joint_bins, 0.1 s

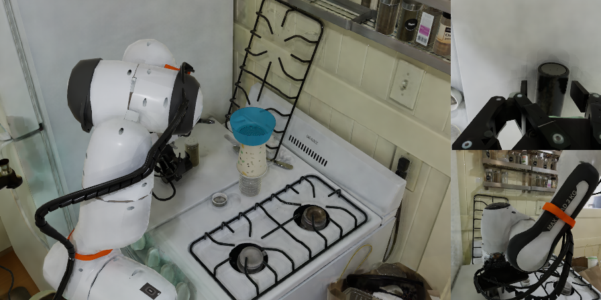R joints 12 20 25 -130 -35 152 69, 453 344 63, 20 -2 -98, 6 100 -1, 57. Camera -265 -505 1084, 57 51 -65, 67 -75 0

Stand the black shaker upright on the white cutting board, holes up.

128 128 128 128 128 128 128 167
